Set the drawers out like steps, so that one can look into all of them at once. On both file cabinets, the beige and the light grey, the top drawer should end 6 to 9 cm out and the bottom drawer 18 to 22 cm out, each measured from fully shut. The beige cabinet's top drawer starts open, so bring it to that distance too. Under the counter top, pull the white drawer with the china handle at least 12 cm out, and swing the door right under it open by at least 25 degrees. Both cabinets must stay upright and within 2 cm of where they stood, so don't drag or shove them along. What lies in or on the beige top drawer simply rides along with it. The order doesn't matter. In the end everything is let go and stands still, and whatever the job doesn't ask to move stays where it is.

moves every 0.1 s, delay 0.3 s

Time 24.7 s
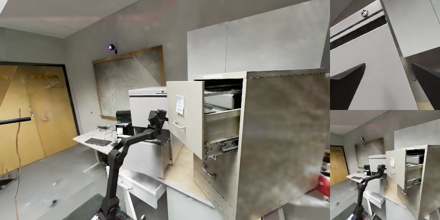C513 R499561502525464590594533487087

R491501508500497500500
R488500504
R488499504501498500500
R487499504
R486500504500496500500
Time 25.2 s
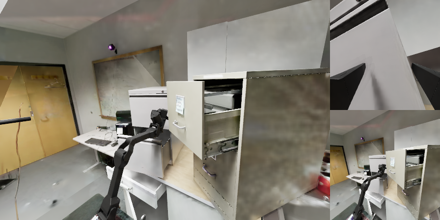C513 R499562510522464591594533490087

R486500499499496500500
R486500494
R484500489500498499500
R483500486
R482501484
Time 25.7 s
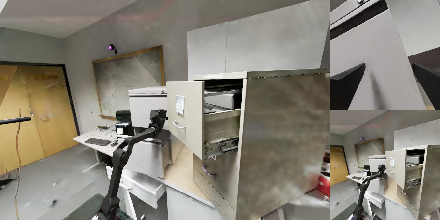C513 R498562508525463590594533488087

R482501483499498500500
R482500484
R481500484
R483501487500497500500
R484501490
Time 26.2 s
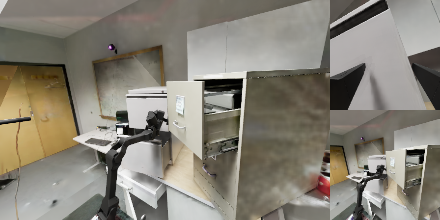C513 R495562499527463589593533486087

R500500493499500500500
R515499494499503500500
R510499497
R505499499
hold
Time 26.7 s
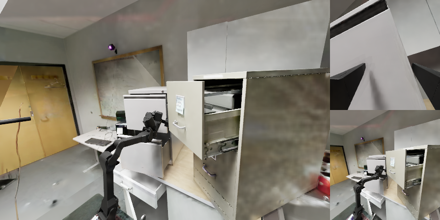C513 R493562493527463589593533485087

hold
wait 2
R491506488
R482512476
R471519463
R464521455500500502500
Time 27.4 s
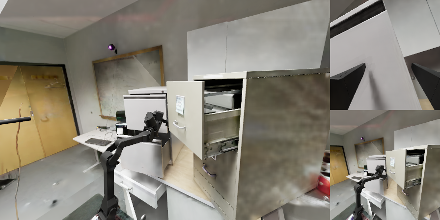C513 R493562492527464589593533485087

R466508455503501515460
R472493458505501527460
R478482464507501533463
R483479468508502533484
R493479468509505532505
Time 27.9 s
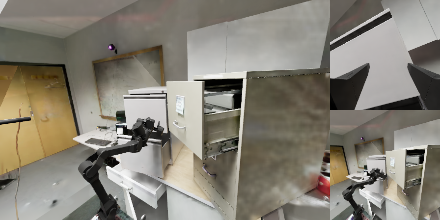C513 R478567473532465588588544485061

R501479465509507532500
R516482462510512529500
R527484459511517527500
R538487460512520522500
R543489461512521519500
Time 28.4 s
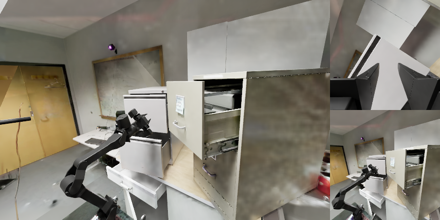C513 R474557455557477579550586489034

R547492465511521515500
R547493466510521512500
R540495473509518509500
R532496479507514506500
R516497489504507503500
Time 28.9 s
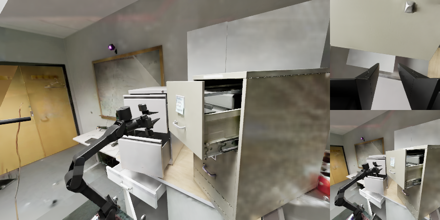C513 R494551436586488549515599498034

R505499496
hold
hold
hold
R506500503
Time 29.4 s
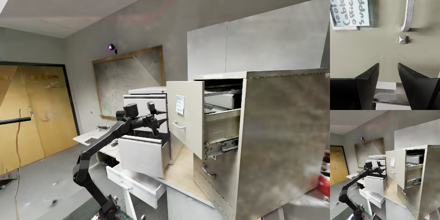C513 R505550428594491534508600504034

R513499505
R516500505
R515500505499499500500
R516498506
R518499506
R524499509
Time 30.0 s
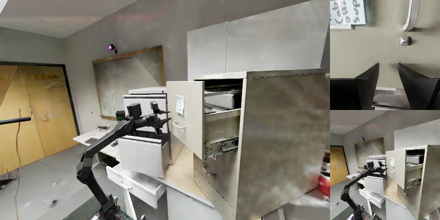C513 R509550430594492534508600503034

R529500511
R531499512
R533500512
R531499512
R531499511
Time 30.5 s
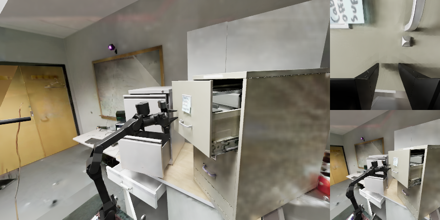C513 R520549434594492535507600502035

R524498509
R518499507
R510500503
R504500501
hold
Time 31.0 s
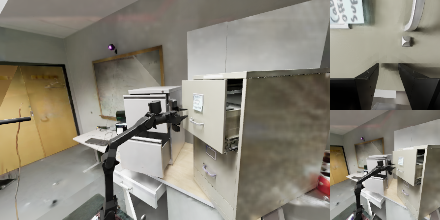C513 R534549439594492535507600502035

hold
R488511494
R476522489
R478540481499500501500
R487551475498500502500
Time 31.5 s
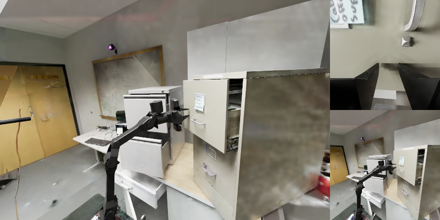C513 R535550439594493535507600502035

R501561474497500504500
R509562476498501504500
R512561476498501504500
R512561476498501504500
R513561476498501505500
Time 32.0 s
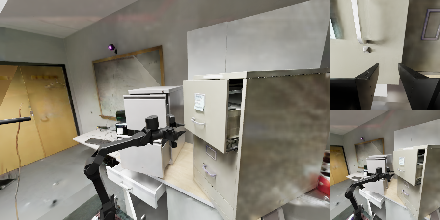C513 R529573429594497535503600500035

R513562476498501505500
R516562481499501504500
R519563486500500504500
R524560494
R526558499
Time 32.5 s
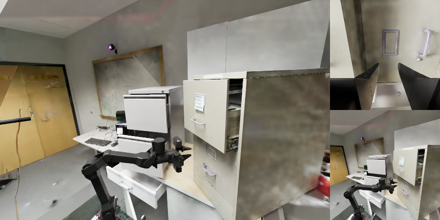C513 R535604416594505532495600497035

R523544504
R518532505500499501500
R510515503
R503504501
hold
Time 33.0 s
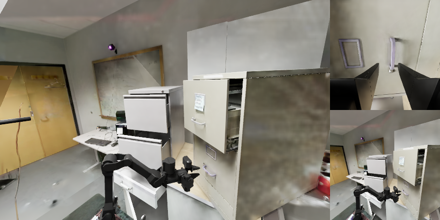C513 R546631414594509533492600497035

hold
R512499505
R524501508
R528501511500500499500
R527501510
R516500506500499499482
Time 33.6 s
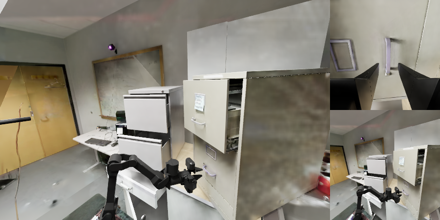C513 R551634416594509534492600497035

R505499502500499500482
R500501501500500500487
hold
R501499500500500500492
R501498501
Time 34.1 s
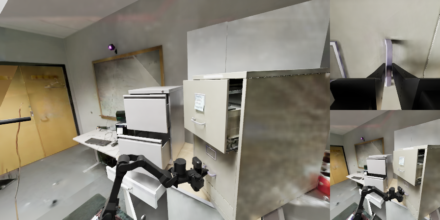C513 R559635419594509534492600497013

R494498497500500500492
R487499494500500501493
R475502491499500504493
R467501489498500504493
R461502486498500505493
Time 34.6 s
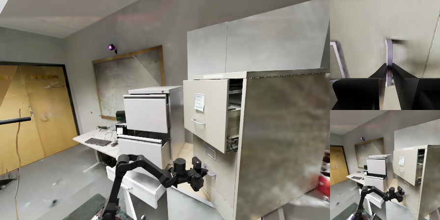C513 R558635419594509534492600497007

R458503485498500506493
R457502484498500506493
R457502484498500506493
R457502484498500505493
R456503484498500505493
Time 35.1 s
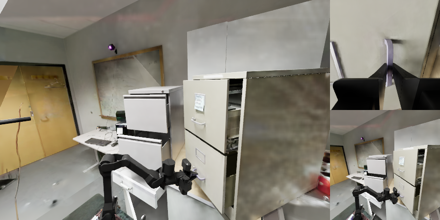C513 R541635412593518533484598494007

R459502485498500505493
R462502487498500505493
R471502490499500504493
R478502493
R489501497
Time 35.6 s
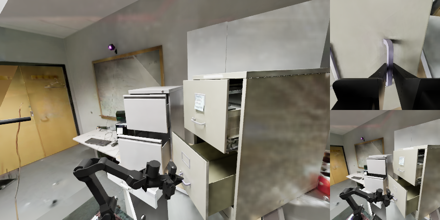C513 R518635404591528532474596490008

R496501499
hold
hold
R499500500500500501540
R498499500500500501540
